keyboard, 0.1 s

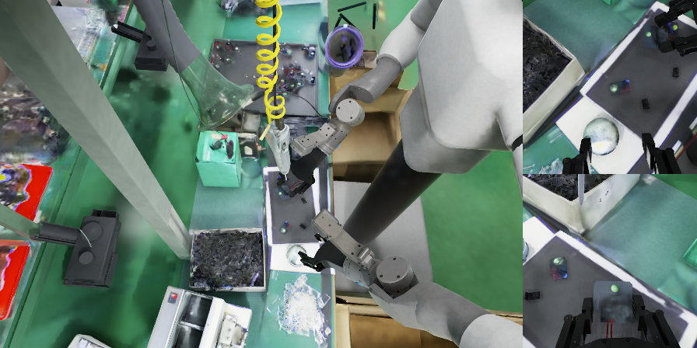R 74 847 393, -61 58 -54, -67 0 75, 41. L 123 808 219, -48 74 47, 70 0 71, 53. Camera 893, 0 89 46, 100 0 0

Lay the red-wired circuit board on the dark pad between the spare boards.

R> a1 f3 s4 q1 x41
